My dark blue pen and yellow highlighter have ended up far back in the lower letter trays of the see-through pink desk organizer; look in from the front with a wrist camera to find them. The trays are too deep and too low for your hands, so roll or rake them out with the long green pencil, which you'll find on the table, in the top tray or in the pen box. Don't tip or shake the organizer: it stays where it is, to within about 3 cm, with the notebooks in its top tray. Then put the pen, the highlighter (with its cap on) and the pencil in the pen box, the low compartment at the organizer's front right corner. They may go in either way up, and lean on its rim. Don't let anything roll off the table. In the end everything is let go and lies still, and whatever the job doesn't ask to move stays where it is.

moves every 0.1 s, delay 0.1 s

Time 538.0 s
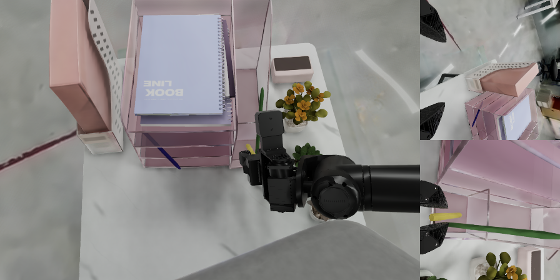C566 R527706332492581558599500514022e609617275 L394631270521559578597501474093e417641175

R500491496
R500490497
R501488495
R500486494
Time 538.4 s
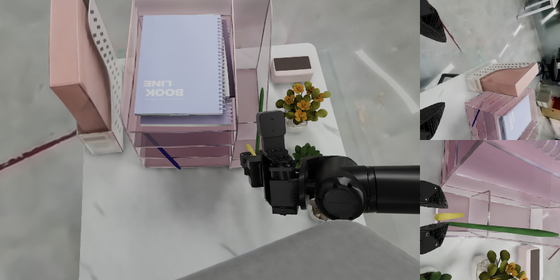C566 R527701329492581558599500514022e610616274 L394631270521559578597501474093e417641175

R501488495
R501488495
R501486494
R500490496
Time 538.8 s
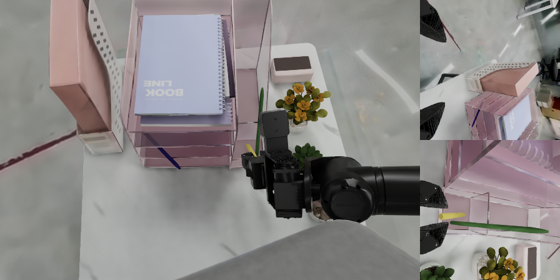C566 R527697327492581558599500514022e612615274 L394631270521559578597501474093e417641175

R500496499
hold
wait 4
R500500500502500500500e500501500
R499501501505498500500e500501499
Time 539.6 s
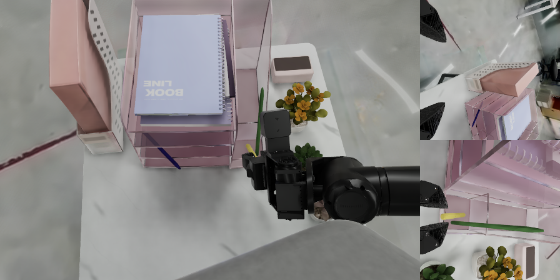C566 R527696327492581558599500514022e613614274 L394631270521559578597501474093e417641175

R498503500508496499500e500503498
R495501499511494500500e500504498
R490500494513492501500e500504497
R486499488514490502500e501505497
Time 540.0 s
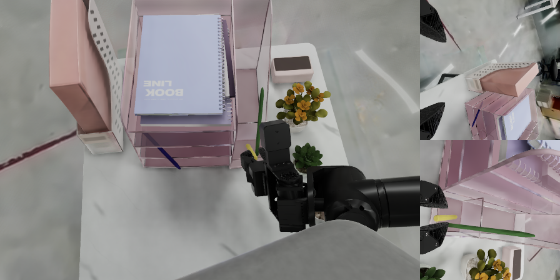C566 R526695328487571569598498520022e613615273 L394631270521559578597501474093e417641175

R482496481514488504500e501505496
R478494473513487505500e501505496
R477492468511486506500e501505496
R477491465510486506500e501504496
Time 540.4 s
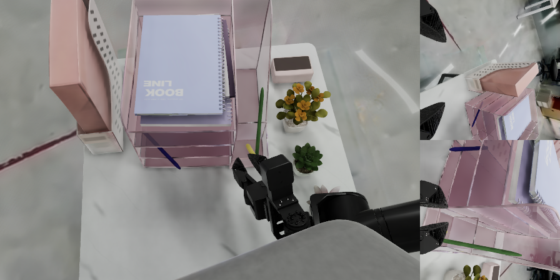C566 R518691321470554579593499536022e614617272 L394631270521559578597501474093e417641175

R481491466508488506500e501503497
R485493470505490505500e501502497
R490496480502494503500e501501498
R496499491e500501499
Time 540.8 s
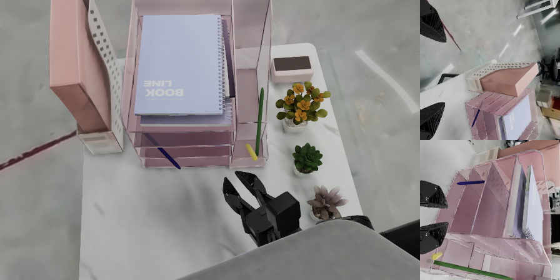C566 R511687309454543578587501550022e614618271 L394631270521559578597501474093e417641175

R498499497
R499499498
R499499498
R499500498
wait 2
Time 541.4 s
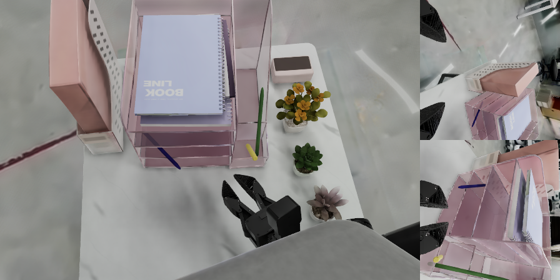C566 R511687308453542578586502551022e614618270 L394631270521559578597501474093e417641175

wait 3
R496501502501499501500e498503500
R488505507504497502500e492510501
R477510514506496502500e483519501
R468514518508496503500e476527500
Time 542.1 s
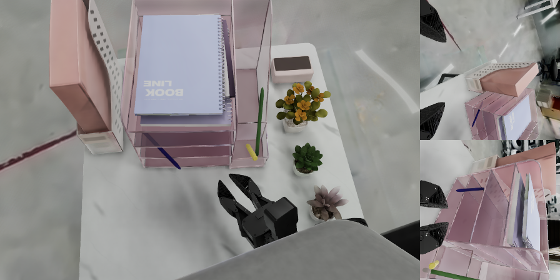C566 R505689310449538577584502555022e610622270 L394631270521559578597501474093e417641175

R462514519509496505500e470532497
R461516517508496505500e468533493
R464516515508497504500e469532490
R470515512506499503500e471528488
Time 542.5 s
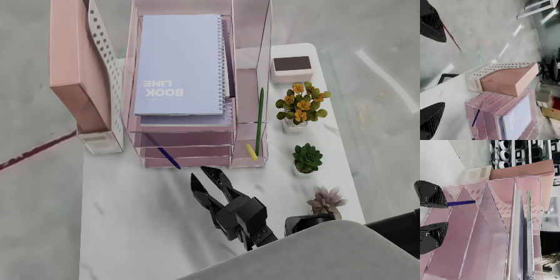C566 R491693316442525577580501560022e600632269 L394631270521559578597501474093e417641175

R478513508504500502500e477522488
R488508505502500502500e486513492
R497504503e495505497
R500501502
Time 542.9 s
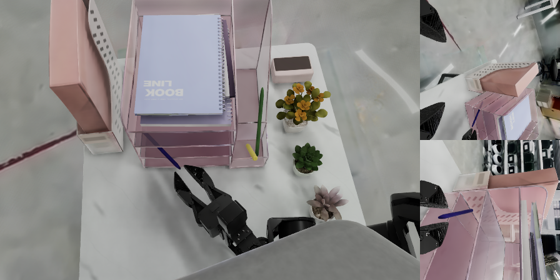C566 R483698318440519578579501561022e592640265 L394631270521559578597501474093e417641175

hold
hold
R501499502
R501499502
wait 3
R497503505
R494506509
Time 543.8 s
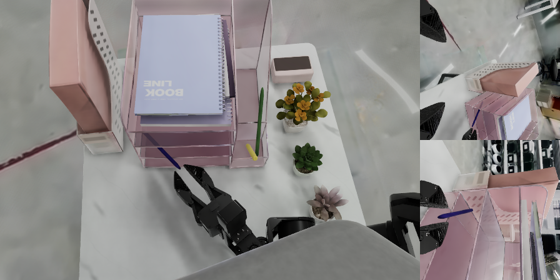C566 R482698318440519578579501561022e592641265 L394631270521559578597501474093e417641175

R493505508
R493504507
R493503508
R493502508
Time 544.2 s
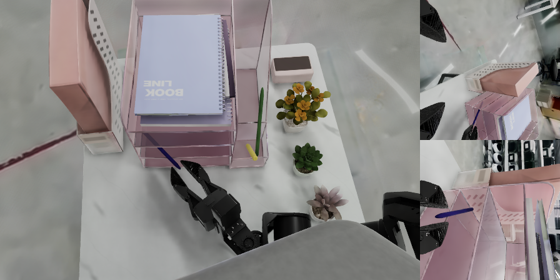C566 R479700322440519578579500561022e588642265 L394631270521559578597501474093e417641175

R494502506
R494502506
R495502505
R496502505
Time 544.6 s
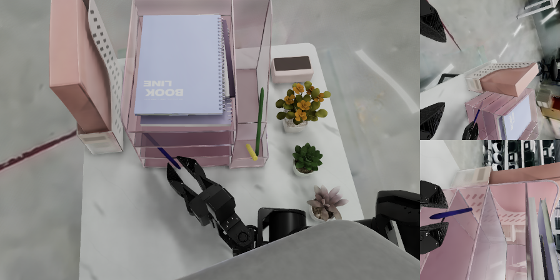C566 R478701325440519578579500561022e586642265 L394631270521559578597501474093e417641175

R496502504
R496501503
R496500503
R497500501500499500494
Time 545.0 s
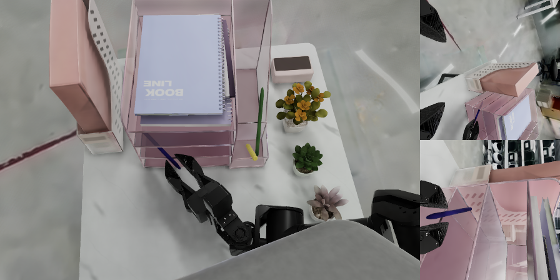C566 R476702326440519578579500561022e584643265 L394631270521559578597501474093e417641175

R499500500500499500494
R500500500501500500488
R500500500501500500490
R499501499500500500492
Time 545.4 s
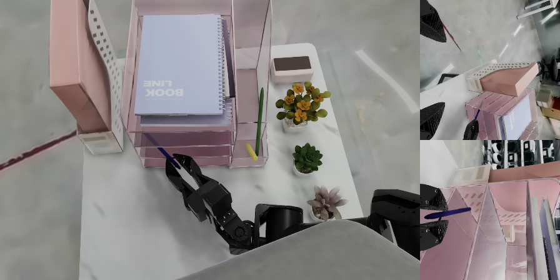C566 R476701327440519578579500561012e584643265 L394631270521559578597501474093e417641175

R499500499500500500494
R499500499500500500494
R499500499500500500495
R499500499500500500495
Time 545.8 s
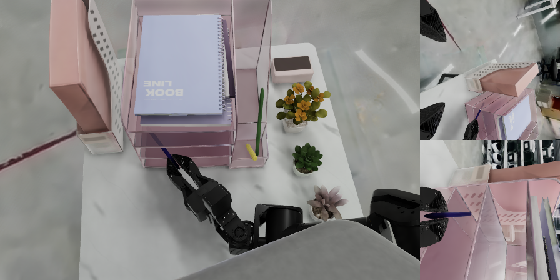C566 R476701327440519578579500561009e584643266 L394631270521559578597501474093e417641175

R500496498500500500504
R501491497
R503488498
R503488499
R501493500
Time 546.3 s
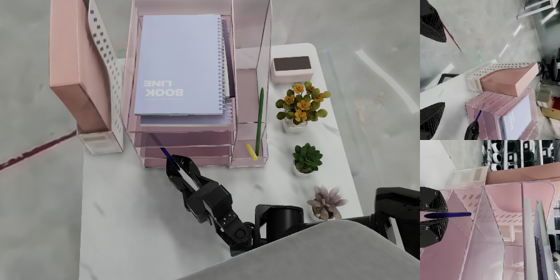C566 R476698326440519578579500561009e585642266 L394631270521559578597501474093e417641175

R500497501
hold
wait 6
R502499500e503498501
R508497499498501500500e509494503
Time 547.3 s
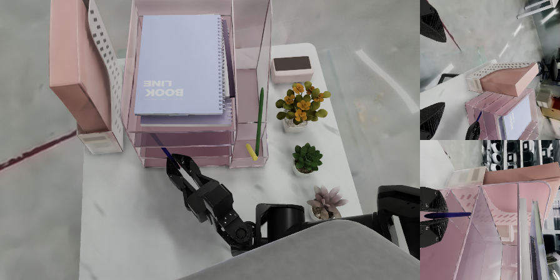C566 R477697326440519578579500561009e588640267 L394631270521559578597501474093e417641175

R516495497495502500500e516489506
R523493494494502500500e522484508
R530491491492503499500e527479508
R536490488490505498500e531475507
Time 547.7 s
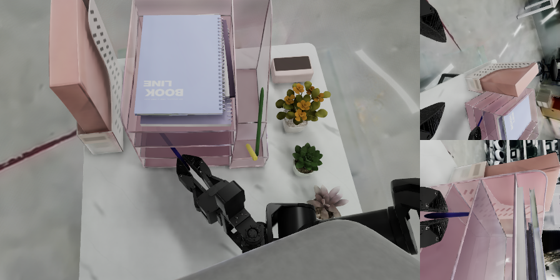C566 R485695324443525578581504558009e594635269 L394631270521559578597501474093e417641175

R539489484489506499500e533472505
R542489478487506498500e534470502
R544489474485507497500e535468499
R543486471485508498500e533468496
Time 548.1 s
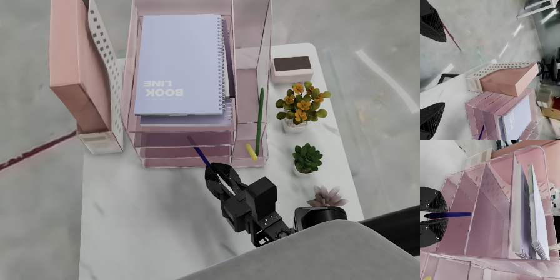C566 R502692317452542577587510548009e607624271 L394631270521559578597501474093e417641175

R540485468486507499500e531470493
R536485467486507499500e528472490
R530485469487507498500e523476489
R522485472489506499500e518481490
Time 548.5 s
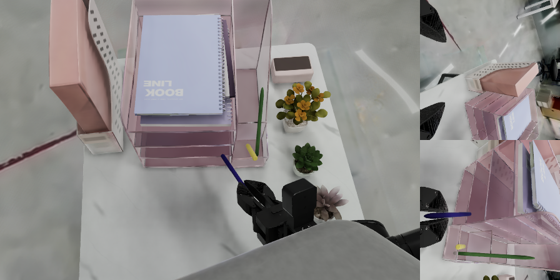C566 R519687305462559571592516535009e619613268 L394631270521559578597501474093e417641175

R515488478492504500500e514486491
R509493487495502500500e508492494
R504497495e503496498
hold
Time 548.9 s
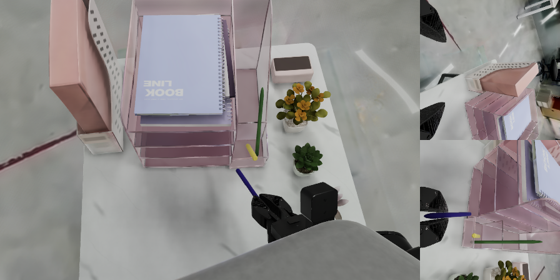C566 R525683297466566567594518529009e624607266 L394631270521559578597501474093e417641175

hold
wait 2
R499500506499502498500
R499499512497503496500
R496496511
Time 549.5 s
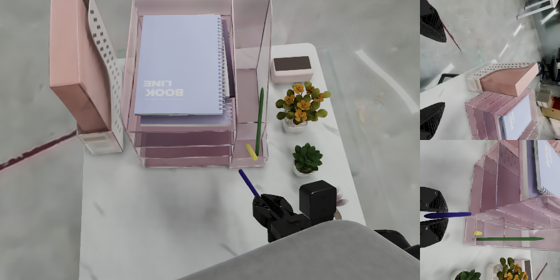C566 R526684298471570565595516526009e623607268 L394631270521559578597501474093e417641175

R497496512499502497500
R499500513497503495500
R496496518498503495500
R497496518498503495500
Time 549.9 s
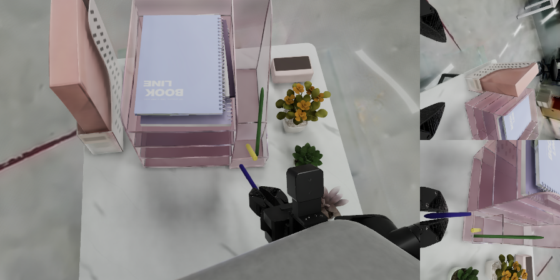C566 R525683303478574563597511521009e619605272 L394631270521559578597501474093e417641175

R496496514499501497500
R497498514499502497500
R498500515497503496500
R496498517497503496500
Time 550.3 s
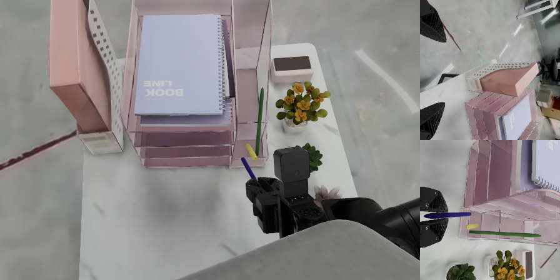C566 R525683307484577561598507518009e615603277 L394631270521559578597501474093e417641175

R497497519498503495500
R497498515499502496500
R497502513
R498508511500501499500
